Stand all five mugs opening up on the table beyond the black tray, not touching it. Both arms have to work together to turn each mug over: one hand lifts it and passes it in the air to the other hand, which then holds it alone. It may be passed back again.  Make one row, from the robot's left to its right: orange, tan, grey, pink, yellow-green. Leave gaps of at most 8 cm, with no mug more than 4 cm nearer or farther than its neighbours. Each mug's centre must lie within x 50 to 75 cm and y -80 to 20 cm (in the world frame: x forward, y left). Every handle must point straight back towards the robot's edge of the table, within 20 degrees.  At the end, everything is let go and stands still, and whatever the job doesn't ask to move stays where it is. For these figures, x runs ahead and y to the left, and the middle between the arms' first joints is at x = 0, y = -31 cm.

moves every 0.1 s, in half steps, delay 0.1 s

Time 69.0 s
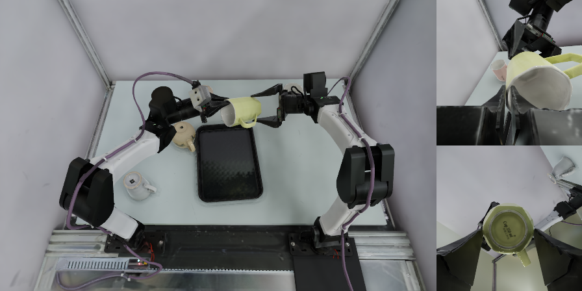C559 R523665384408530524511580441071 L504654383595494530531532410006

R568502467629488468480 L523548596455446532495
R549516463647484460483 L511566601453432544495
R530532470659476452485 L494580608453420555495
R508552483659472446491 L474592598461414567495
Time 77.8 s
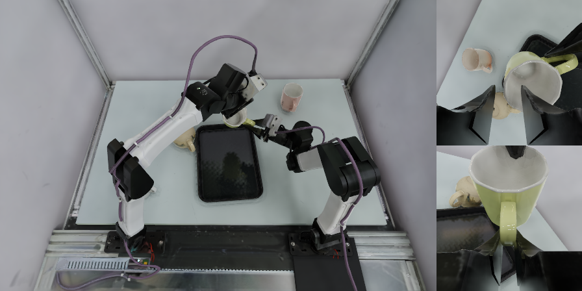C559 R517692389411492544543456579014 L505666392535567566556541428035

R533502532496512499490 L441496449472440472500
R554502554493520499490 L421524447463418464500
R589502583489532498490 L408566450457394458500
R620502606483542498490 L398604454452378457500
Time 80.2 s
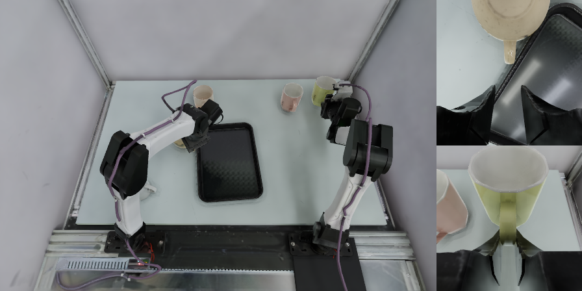C559 R602713429500524597600498501014 L470712378473589537583502556035

R497486506507500504490
R496488504507500504490
R496488504507498504490
R494494503
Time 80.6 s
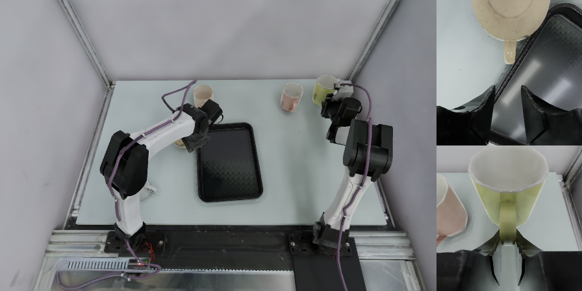C559 R602711430501521598600499500014 L470712378473589537583502556035

R496500502
R497504500
R499508499
R497508497
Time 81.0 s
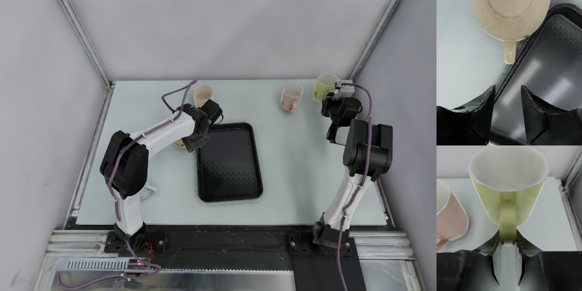C559 R602711431501519598600500499014 L470712378473589537583502556035

R497506497
R499504499
R499504499
R499504499
R499504499
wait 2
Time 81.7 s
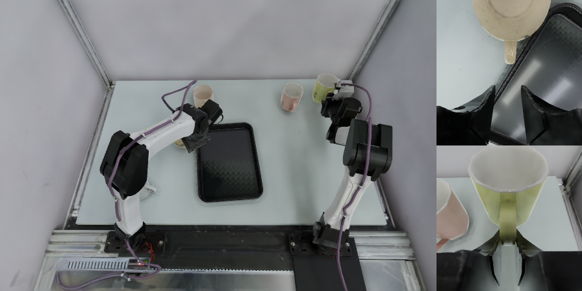C559 R602711431500519598600500500014 L470713378473589537583502556035

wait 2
R501506499 L500506503
R501508499 L499512507
R500522500 L495532517
R500532500 L490552526499504499500
R500542500499498499490 L488566535
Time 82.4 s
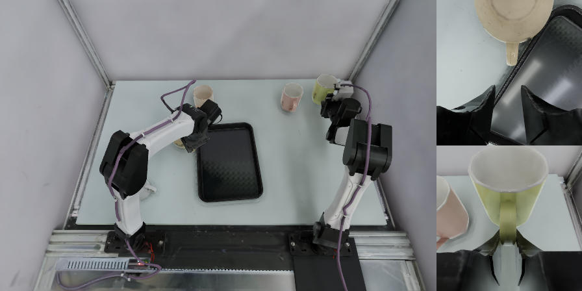C559 R602714431500521598600500500014 L468714378472589536582503556035

R500546500 L488570540500508497500
R499540499 L490554534503516494500
R500532500 L493538529505524494500
R501520499506500497490 L490522518505536494500
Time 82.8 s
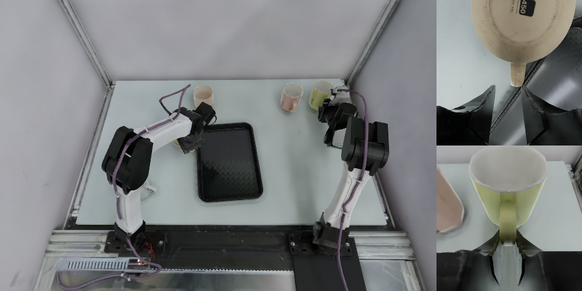C559 R601723430499524597600501501014 L463724381472590535584506553035

R501510501506500497490 L486508512505542494500
R501510499 L491500510508546491500
R500510497 L496492513511544491500
R501510496 L501496517512540489500
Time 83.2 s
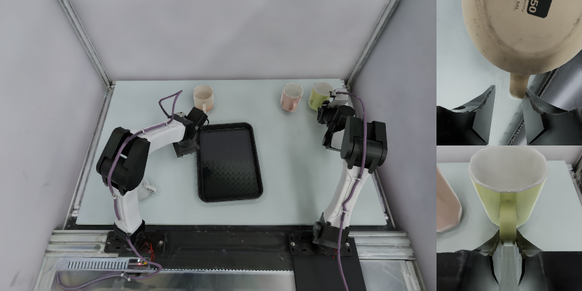C559 R602723431499521598600501501014 L458728380478591536592507538035

R500510494 L505502518511536491500
R500510494 L508502518511528491500
R500508494 L511496518510520492500
R500508494 L515488519511514491500
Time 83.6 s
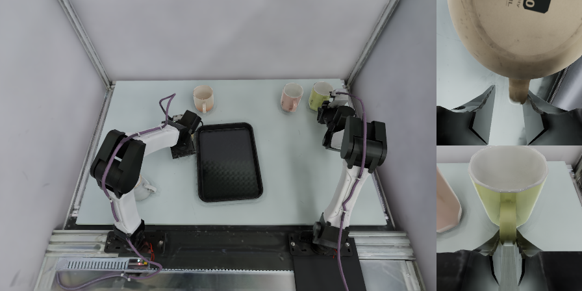C559 R602723431499520598600501501014 L456731379483591538596507526035

R500508494 L517482520511510491500
R501508496 L517482520511506491500
R500508497 L516480518511506491500
R500508497 L516480518511504491500
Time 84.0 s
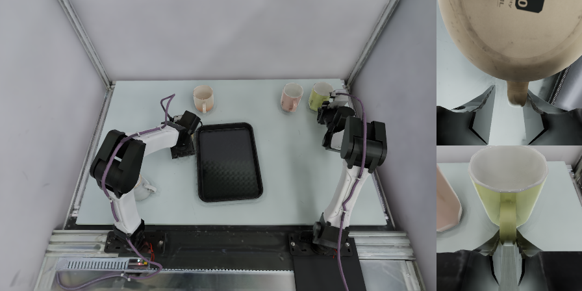C559 R601723431499520598600500501014 L457731380485591539597506524035

R500508497 L515482516511504491500
R500508497 L511488512508502494500
R501508499 L506496505
R501506499497500500533 L501502501500500500464
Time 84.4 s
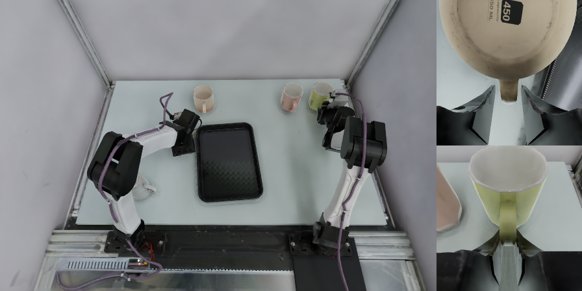C559 R602723431499520598600500501014 L458729382489589544597501522035

R501506499497500500533 L500504497497500500464
R501508499497500500530 L500504497497500500477
R500514497 L500504497497500500485
R498516496494500503500 L500504497497500500485
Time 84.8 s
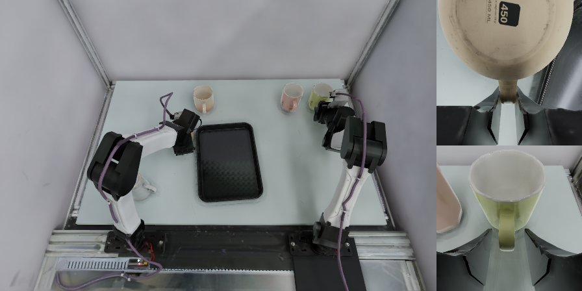C559 R602722431499518598600499501046 L458729382489589544598501522015

R498514496494500503500 L500504497497500500485
R498514496494500503500 L500504497
R500512494 L502494507503498500490
R500510492 L502484515507498498490
R499496483 L504460525511498499490
R500482473 L505438534515496498490
R501462460 L508406542521496497490
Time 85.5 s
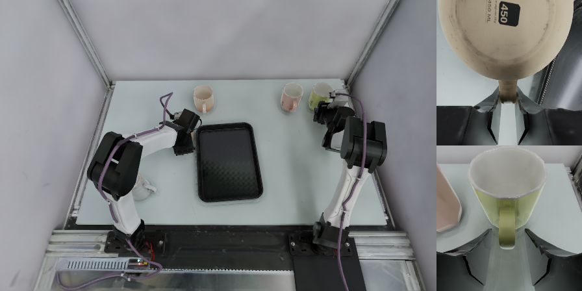C559 R601724430499520598600499501046 L458729382489589544598501522015

R500428455 L508374551528496496490
R496388459507498504512 L514352556531492493490
R495368463512498508512 L517338556532490488490
R476360473511492523509 L537338558534480474490
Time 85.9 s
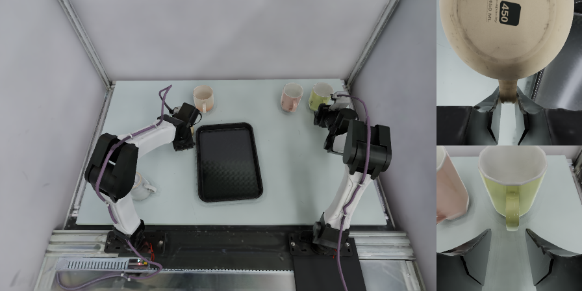C559 R600715424498521598600500502057 L460717385490588546597499522015

R456366480509486541500 L554346557532472462490
R420370493502476561500 L585346561532458437490
R393368503500468575500 L613338569533450419490
R359370516494462584500 L636322574532444399490
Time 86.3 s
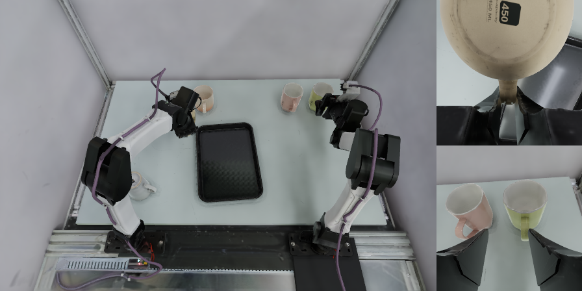C559 R595700422489517598598516508057 L466704390498586551592482534015

R331374517490456588500 L652312573528442388490
R307398514482450589500 L653308563519446383490
R298418509475448588500 L649306556514450380490
R302444505466450585500 L627324547509458392490
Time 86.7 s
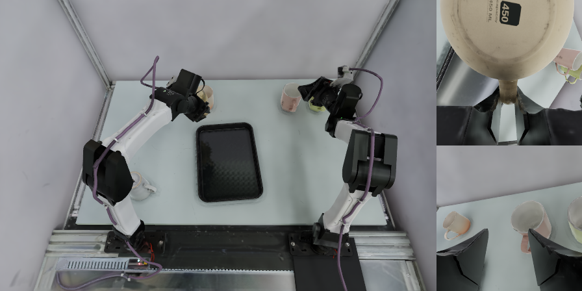C559 R567683426461510592578556527057 L486680398523576561556439555015

R303472503456450582500 L610336540506466403490
R306498497445452579500 L584362535510476426490
R307502490438452578500 L564378533514484443490
R315492481432454576500 L547400529519490461490
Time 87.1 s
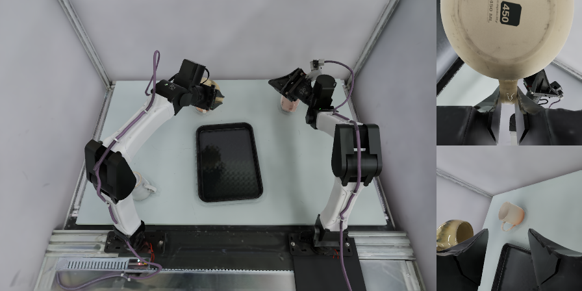C559 R536683426436510577545585526057 L496669400537570561525429566015

R322484477427454575500 L537412528523494472490
R351474474430460566500 L533418527524496479490
R377470475432466557500 L533418527527500482490
R421470480447476541500 L533420527527500482490
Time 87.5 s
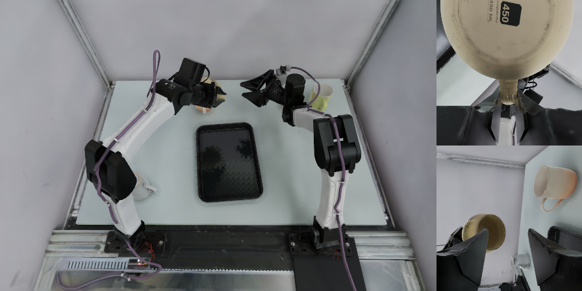C559 R510684422419510558512599500057 L497668400538570560519430569015

R453466490463484529500 L531420525528502484490
R480470495477492517500 L530422524528500484490
R492476500488496511500 L522436523523500486490
R494482500492498506500 L512458519517498491490
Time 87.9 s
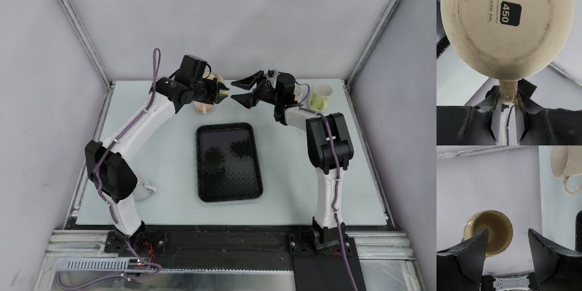C559 R505682421415509552502599486057 L500661401543563565516424563015

R493484502496498504500 L502478515510498495490
R494484503 L498488511507498498490
R494484503 L496492507
R496486502 L495496506
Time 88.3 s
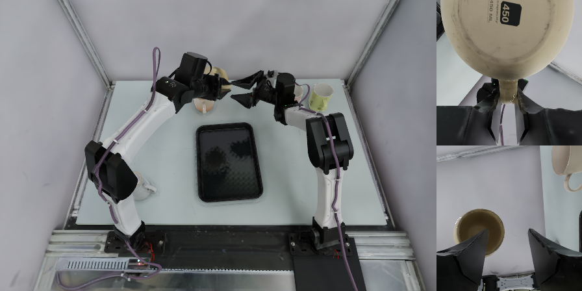C559 R505681421415508552500599485057 L501658403544559567514421560015

R496492499 L494500503
L496502502
L494504500
L494504500
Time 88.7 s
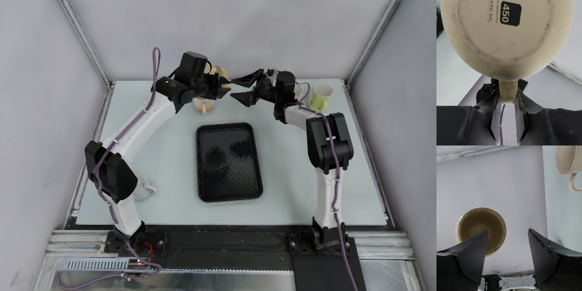C559 R505680421415508552500599484057 L501658403544559568514421560015

L497504500
L497504500
hold
L497504500
L499504499
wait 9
R496498502
R490498502501498499500
R472494504503496497500
R455492505504494496500
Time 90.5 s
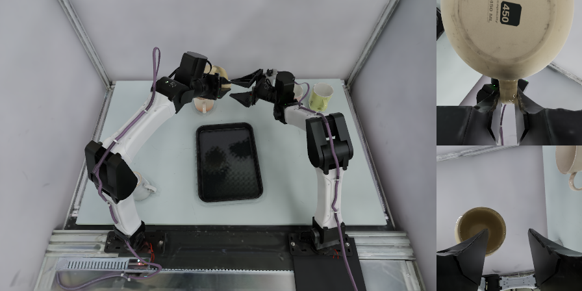C559 R504679421414508551500599484057 L501659403544559568514421559015

R442492502504494493500
R436498496502494491500
R443504492500498492500
R453504493500502494500
